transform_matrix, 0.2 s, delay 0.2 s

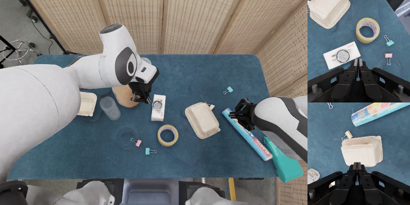R 363 -331 196, 23 34 -91, -92 -24 -32, 1. L 410 34 202, -26 -29 -92, -88 46 10, 1. Camera 139 -8 856, 37 2 -93, 5 -100 0
right matrix: 0.329 -0.916 0.229 0.363 -0.908 -0.240 0.344 -0.331 -0.260 -0.320 -0.911 0.196; gripper: 0.001
left matrix: -0.392 -0.883 -0.259 0.410 -0.838 0.459 -0.295 0.034 0.379 0.102 -0.920 0.202; gripper: 0.001

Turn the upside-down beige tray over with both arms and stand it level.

right matrix: 0.430 -0.868 0.249 0.353 -0.852 -0.299 0.429 -0.334 -0.298 -0.396 -0.868 0.150; gripper: 0.000
left matrix: -0.462 -0.813 -0.354 0.435 -0.739 0.574 -0.354 -0.030 0.491 0.099 -0.866 0.169; gripper: 0.000
